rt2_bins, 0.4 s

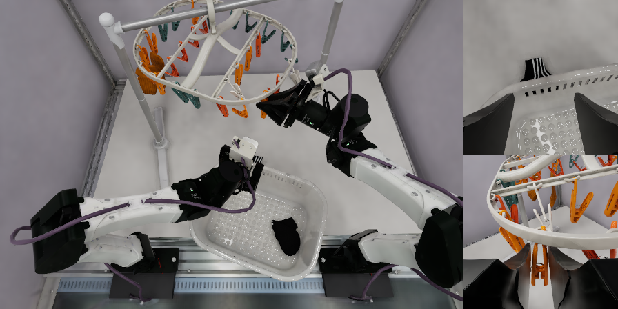R 327 -48 343, 48 86 19, 88 -46 -15, 15. L 237 -1 167, 79 -48 -39, -52 -85 -1, 67. Camera -113 10 856, 49 4 -87, 0 -100 -4

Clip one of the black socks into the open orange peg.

0 119 122 146 113 148 128 255 129 129 128 129 128 129 60
